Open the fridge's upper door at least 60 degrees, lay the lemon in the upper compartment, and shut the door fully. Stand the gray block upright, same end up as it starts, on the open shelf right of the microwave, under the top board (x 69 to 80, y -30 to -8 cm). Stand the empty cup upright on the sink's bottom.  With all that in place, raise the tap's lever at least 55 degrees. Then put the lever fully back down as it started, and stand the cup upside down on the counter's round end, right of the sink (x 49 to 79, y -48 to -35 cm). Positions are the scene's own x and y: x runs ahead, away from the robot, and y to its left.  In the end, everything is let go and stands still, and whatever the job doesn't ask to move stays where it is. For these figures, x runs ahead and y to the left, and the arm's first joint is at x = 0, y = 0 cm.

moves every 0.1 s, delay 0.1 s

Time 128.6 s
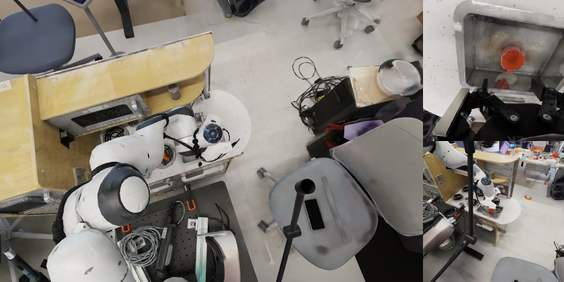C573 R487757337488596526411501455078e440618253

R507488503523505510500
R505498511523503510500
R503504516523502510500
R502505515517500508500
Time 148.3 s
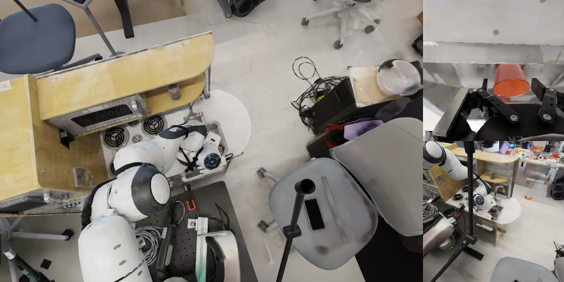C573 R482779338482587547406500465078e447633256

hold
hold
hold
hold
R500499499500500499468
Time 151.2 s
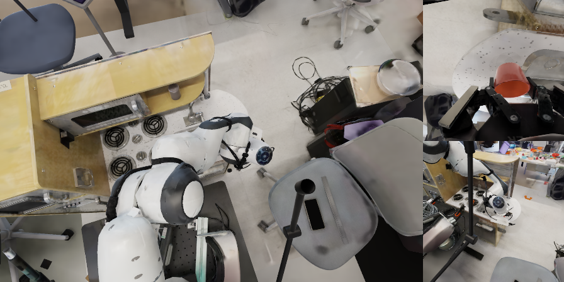C573 R524757334479588543411501455058e467620258

R502508499502496502490
R501507500502497502490
R501507500502497502490
R502507500503497503490
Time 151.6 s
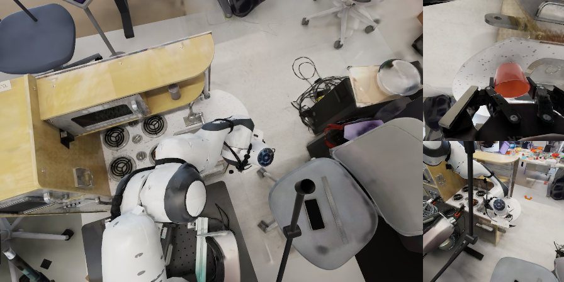C573 R526760333479588542411501454058e469622258

R501504501503497503490
R500502502503497503490
R499500503503498503490
R498498503503498502490
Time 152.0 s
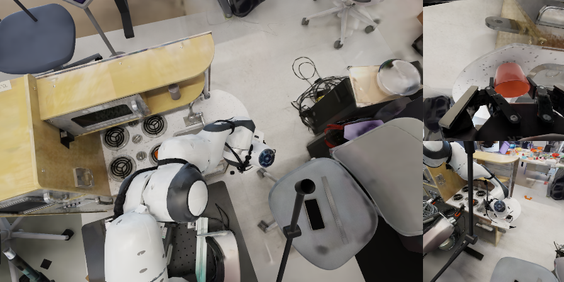C573 R527762332479588542411501454058e469624258

R497498503503498502490
R497498503503498502490
R498498503503498502490
R500498502502499502490
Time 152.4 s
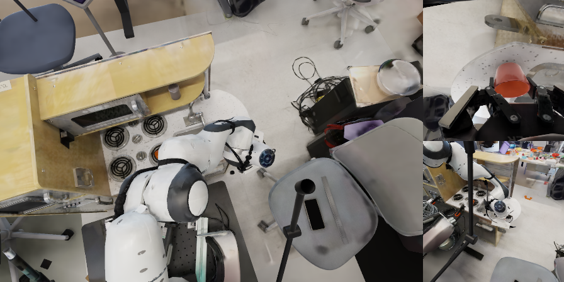C573 R526762333477588542412500453058e470624258

R501498501
hold
hold
hold
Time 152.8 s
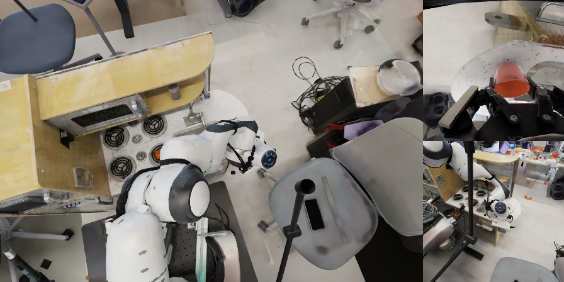C573 R526761333476587544412500452058e471624258

hold
hold
R500501499500500499520
R500501499500500499520
R500500499500500499520
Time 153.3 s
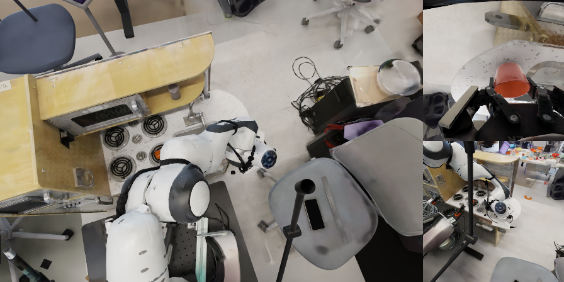C573 R526761333476587544412500452058e471624258

R500500499500500499511
R500500500504500502500
R500500500508500504500
R499500499514500508500
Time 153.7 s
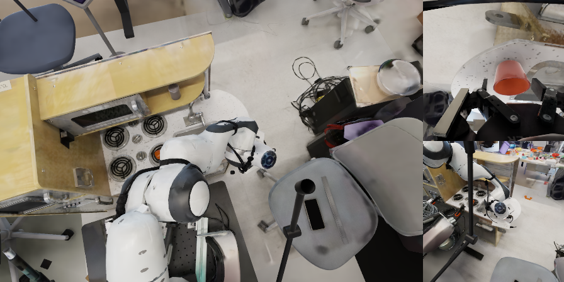C573 R526761334476586545412501452078e471625258

R500500497518501511500
R500499497521501513500
R501497497523501513500
R500496499524501513500
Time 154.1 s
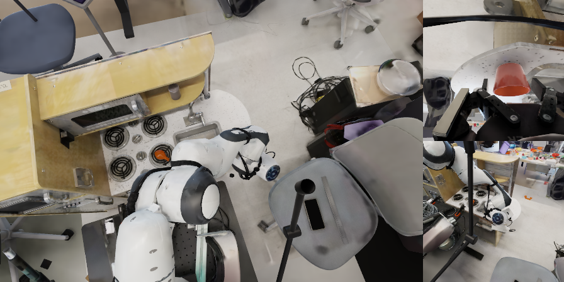C573 R526762334468574559412500452078e477626258

R498495500524501513500
R497496501524501513500
R496496502524501513500
R497497504525501513500e531533490
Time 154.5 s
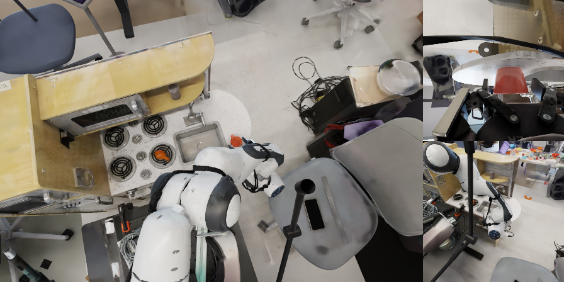C573 R526761333460554574412500452078e488630256

R498498505525501513500e529540488
R498500505524500513500
R497502505523500513500
R499501505521500512500
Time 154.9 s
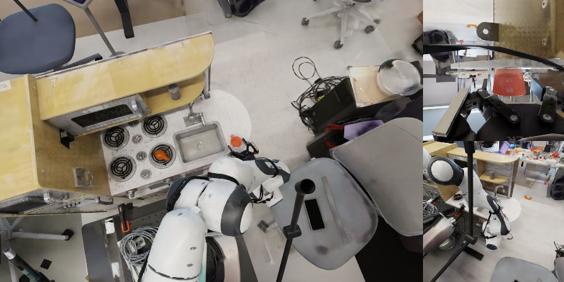C573 R525760333455529585412500453078e496640253

R501500506520500511500
R501499506518500509500
R501498506516500508500e514539482
R500498506511500506500e508528487
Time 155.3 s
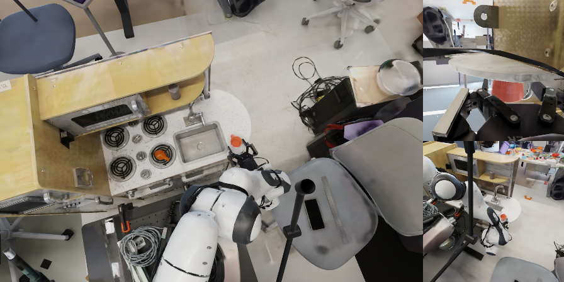C573 R525761333454509588411500454078e502651249

R499498505507500504500
R498498505504499503500
R500496505503499502500
R501495504
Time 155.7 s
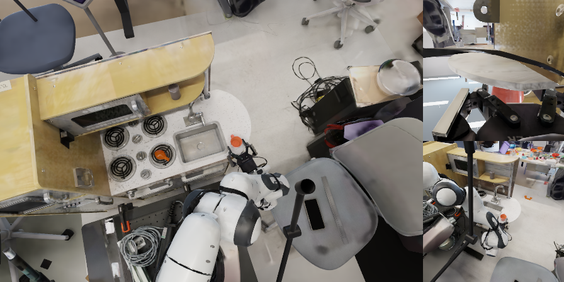C573 R525762333454503589411501454078e503656247

R501496502
R501497500
hold
hold
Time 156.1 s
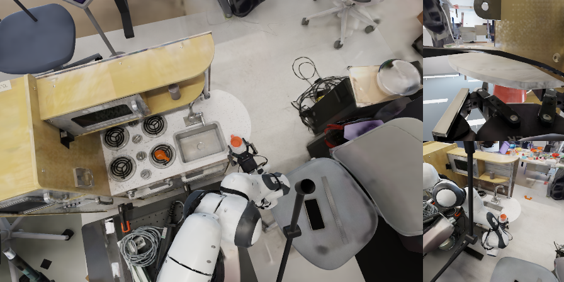C573 R526760334454501589411502454078e504657246

hold
hold
hold
hold
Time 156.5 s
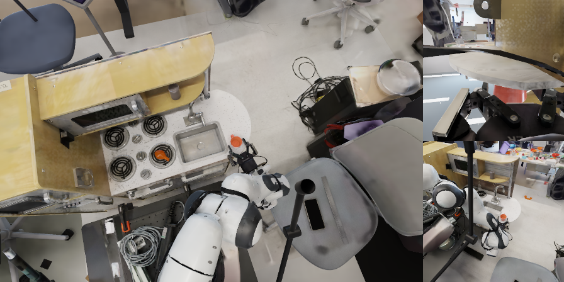C573 R526760334454500589411501454078e504657246

hold
hold
hold
hold
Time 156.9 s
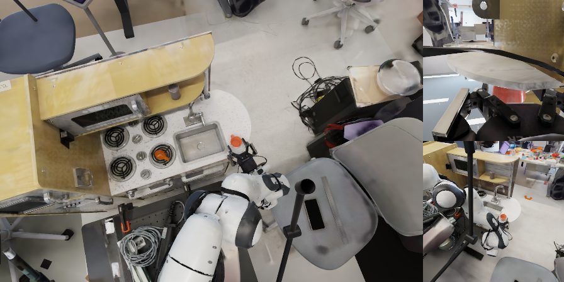C573 R525760334453500588412500453078e504657246

hold
R501500501499500500464
R501499501499500500464
R501499501500500500467
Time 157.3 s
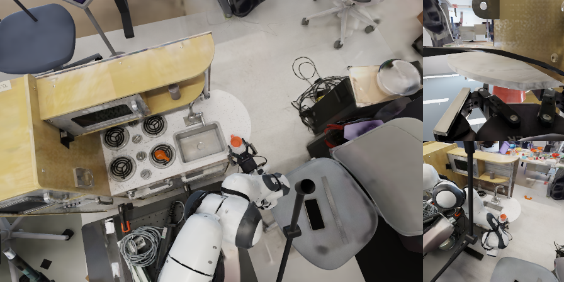C573 R525760334453500588412500453070e504657246

R501500501500500500477
R501500500500501500486
R500500500499501500487
R500500500499500500487
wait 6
R500487500
R500475500
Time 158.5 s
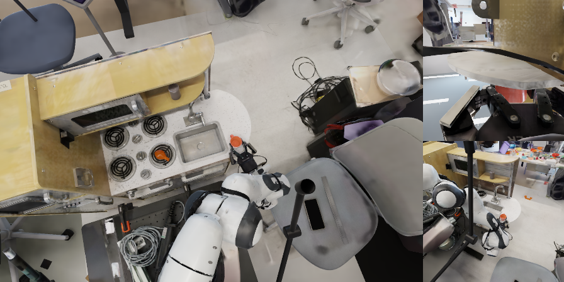C573 R525760334453500588412500453055e504656246

R500462500
R498453499
R496453498
R494455495e480458517
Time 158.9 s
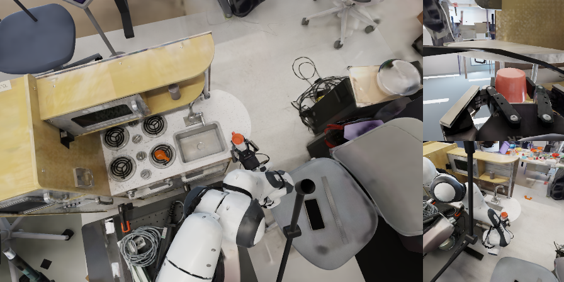C573 R527753335453500589411500453055e504650248

R494468494e482471513
R494481494
R497490496
R499494496502502500490
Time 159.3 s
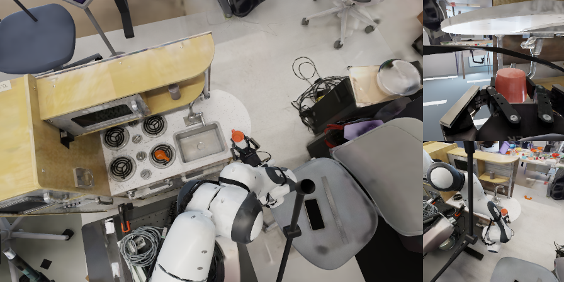C573 R526743335452502588412499452055e501640251

R501495497503502500490
R501496498
R500498500
hold
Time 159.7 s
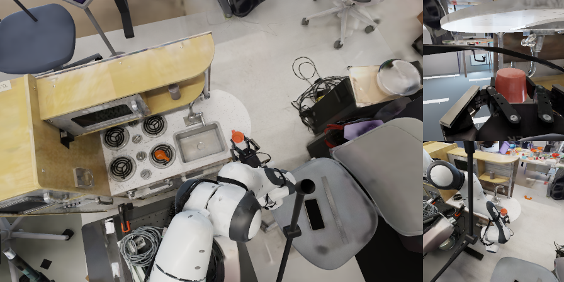C573 R525742334454501589411499454055e500639252

hold
hold
hold
hold
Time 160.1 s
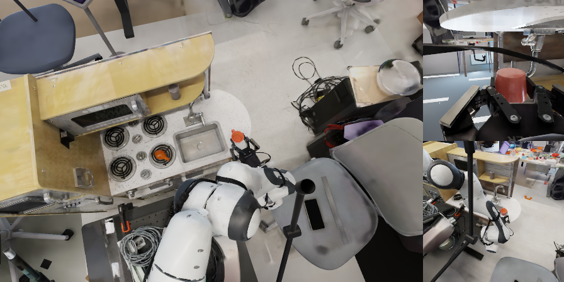C573 R525742334454500589411500454055e499639252

hold
Re501501500
R500502500499500502490e501501500
R500502500498500504490e501501500
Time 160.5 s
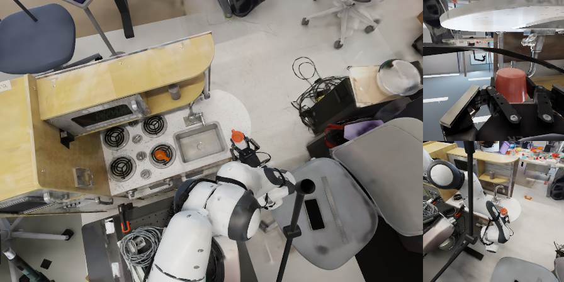C573 R525742334454500589411500454055e499639252

R500502500497500507490e501501500
R500502500495500510490e501502500
R500502500493500513490e501502500
R500502501492500515490e501502500
R500502501491500517490e501502499
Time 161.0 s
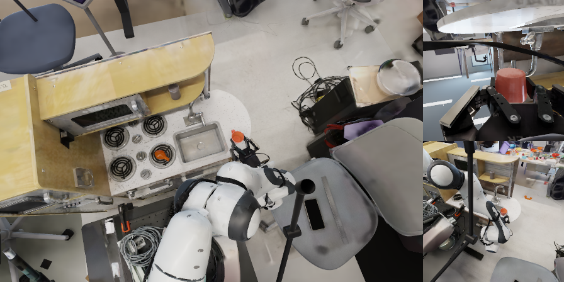C573 R525742334453500588412492454055e499639252

R500503501490500519490e501503499
R500504500489500522490e501503499
R500504501488500523490e501504499
R500504501487500525490e501504499
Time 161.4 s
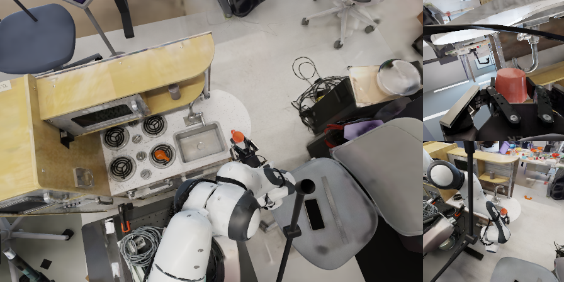C573 R525742334453500588415473455055e499640252

R500504501486499527490e501504499
R500504502485499528490e501504499
R500505502485499529490e501505499
R500505502484499530490e501505499
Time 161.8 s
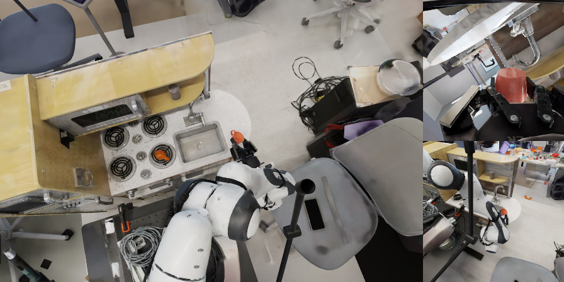C573 R525742333453500588425447460055e499640252

R500506503483499531490e501505499
R501506503483499532490e501506499
R501506503482499533490e501506499
R501506504482499534490e501506499
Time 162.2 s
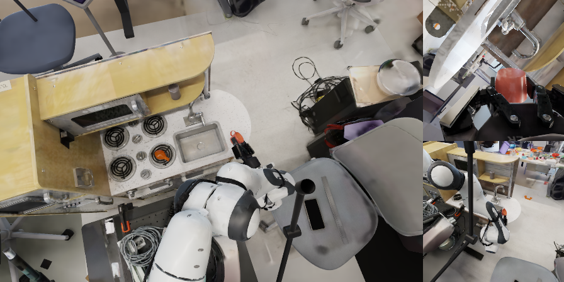C573 R525743333452500588445422470055e499640252

R501507504481499535490e501507499
R501507504481499535490e501507499
R502507504481500535490e501507499
R502508504480500535490e501507499
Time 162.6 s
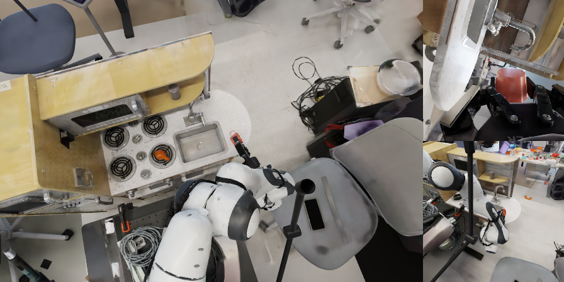C573 R524743333452499588474405485055e499641252

R503508504480500536490e502507498
R503508505480500536490e502507498
R503508505480500536490e502507498
R503509505480500536490e502507498
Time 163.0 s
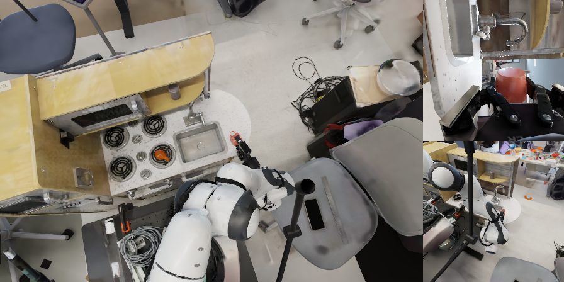C573 R524744333452498588508400502055e499642252

R503509505480500535490e502507498
R504509505480500535490e502507498
R504509505480500534490e502507498
R504510505480500534490e502507498
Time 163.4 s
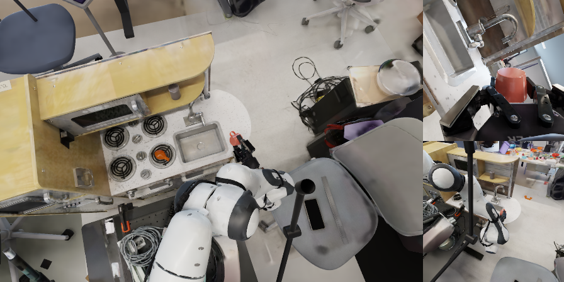C573 R524745333452498588540411520055e499642252

R505510505481500533490e502507498
R505510505481500532490e502507498
R505510505481501531490e502506498
R506510505482501530490e502506498
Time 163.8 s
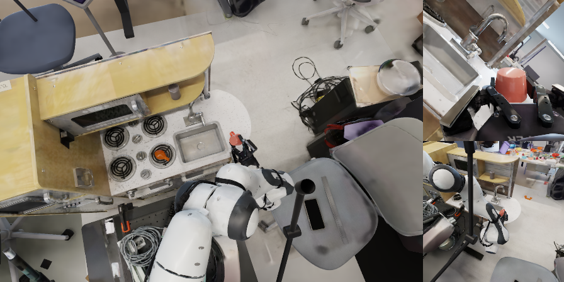C573 R524746333452497588565432534055e499643252

R506510505482501529490e502506498
R505510505483501527490e502506498
R505510506484501526490e502506498
R505510506485501524490e502506498
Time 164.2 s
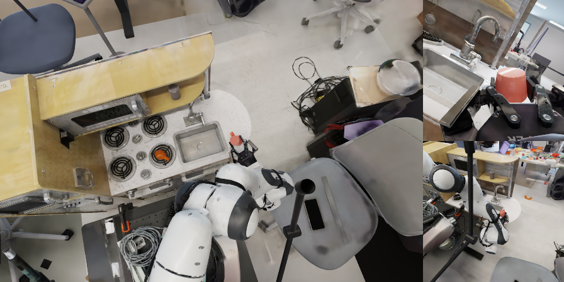C573 R524746333453498588580457542055e499644252

R505510506486501523490e502506498
R505510505487501521490e502506498
R505510505487501519490e502506498
R506509505488501517490e502505498
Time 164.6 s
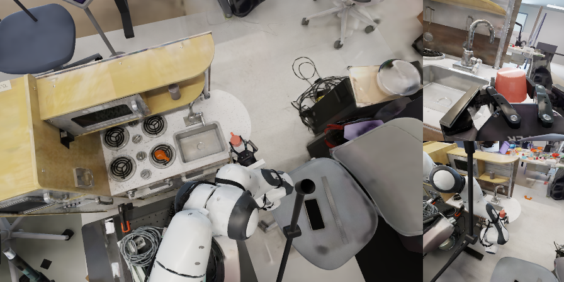C573 R524747333453498588586479546055e499644251

R506509506490501515490e503505498
R505508506491501513490e503505498
R505508505492501510490e503505498
R505508505494501508490e503504498
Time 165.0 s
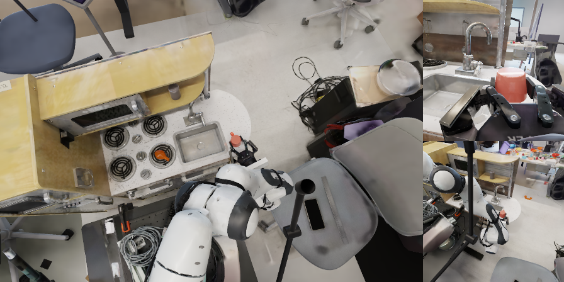C573 R524747333453498588588493547055e499644251

R505508505495501506490e503504498
R505507505496501504490
R505507505496501504490
R505507505496501503490
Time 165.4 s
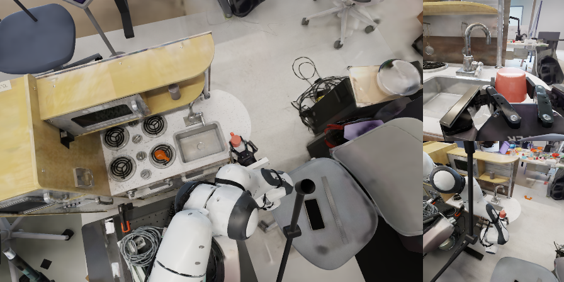C573 R524748333453499588588496547055e499645251

R505506504497501503490
R503504503
R502502502
hold
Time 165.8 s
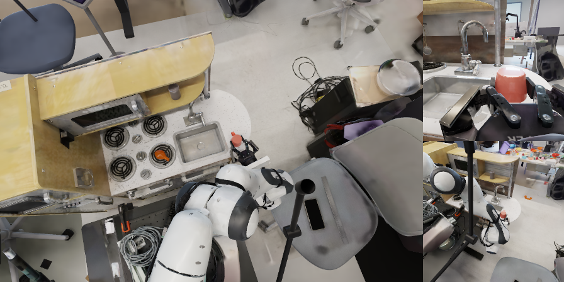C573 R525749334454500589589500546055e500645251

hold
hold
hold
hold
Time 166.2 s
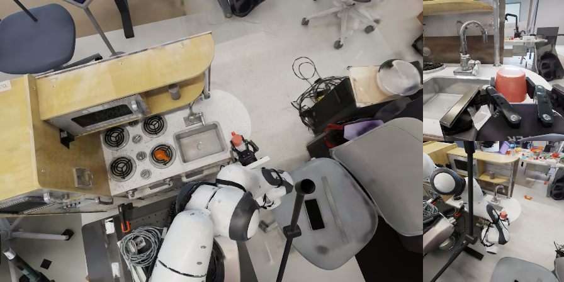C573 R526750334454500589589501546055e500646251

R499508499
R499515499
R499520499
R499519499
R500517500e511515491
R501514501e512512491
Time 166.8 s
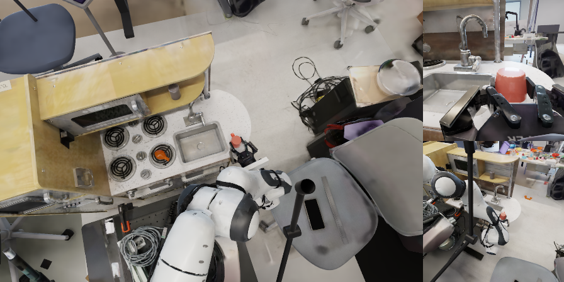C573 R525754334454501589589501546055e501649250

R501511501
R500510500502498498490
R499511499501498497490
R497513498501498497490
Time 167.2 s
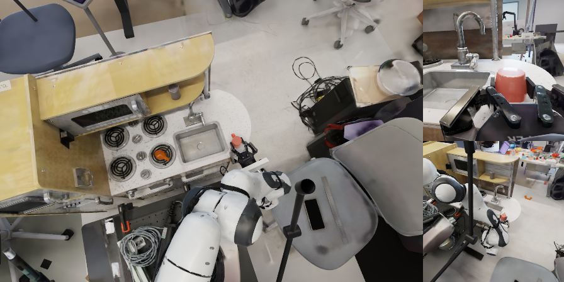C573 R526757334455500589589503545055e503652248

R496511498501498498490e510507492
R496508498501498498490e509505493
R497504498502498498490
R499502498502499497490
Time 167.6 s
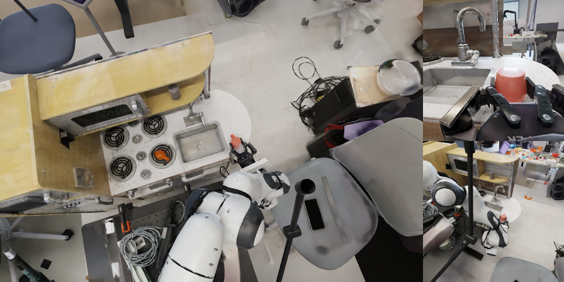C573 R526760334455500589589503545055e505654246

R497502498501498497490
R495503498501498497490
R496502499
R497502499
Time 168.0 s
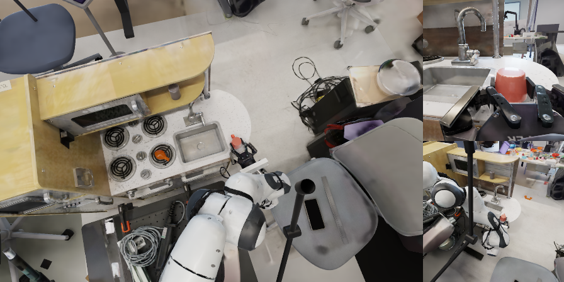C573 R526760334454500589589501546055e506655246

hold
hold
hold
hold
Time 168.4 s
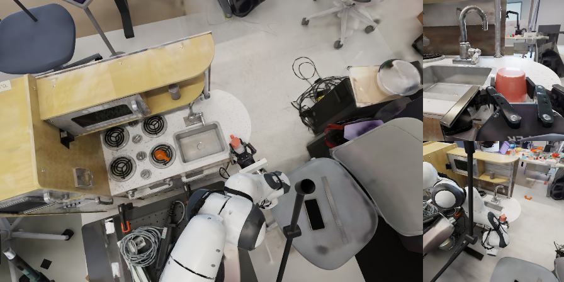C573 R525761334454500589589500546055e506655246

hold
R501499500500500500523
R501499500500500500523
R500499500499500500523
R500499500499500500514
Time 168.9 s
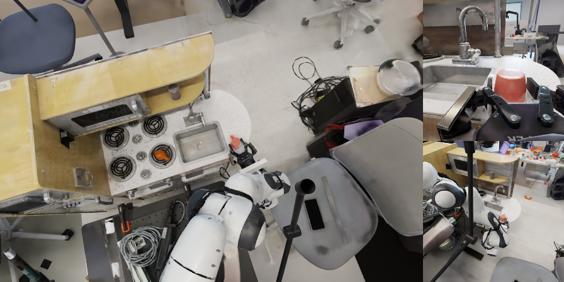C573 R525761334454500589589500546068e506655246

R500499500499500500505
hold
hold
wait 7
R501486495
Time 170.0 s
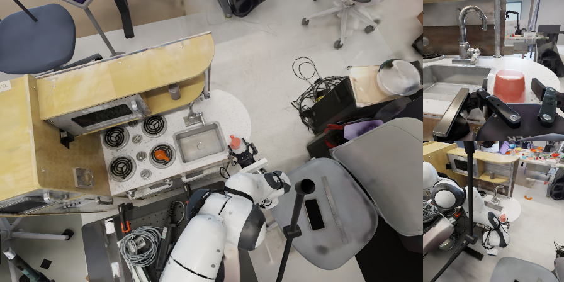C573 R526760334454500589589499546078e506654246

R503472491
R505458485
R507448480
R507449477
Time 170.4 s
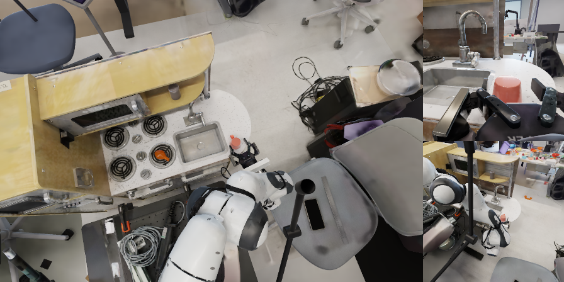C573 R527755333454501589589500546078e506648247

R506453475
R502467480e504467501
R498479486e503480500
R496487492503500500500
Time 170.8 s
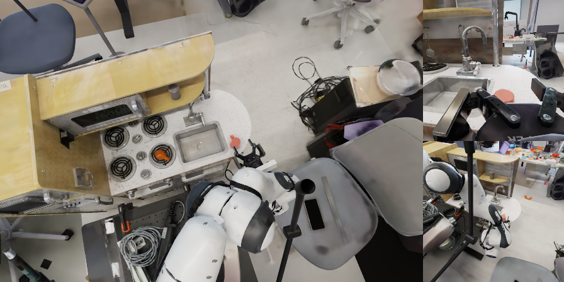C573 R530744328454503588589501546078e507637248

R496492495504500500500
R497494497504500500500
R498495498504500500500
R500496500
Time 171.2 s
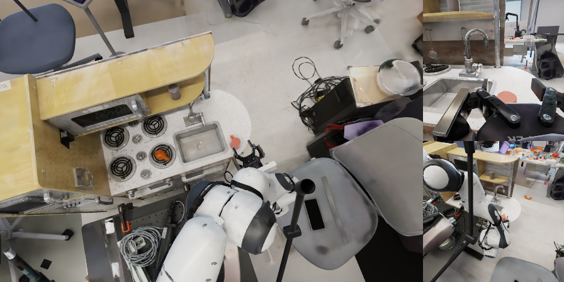C573 R529742326453502588588501547078e507634248

R501497501
R503498501
R503499501
R503500501
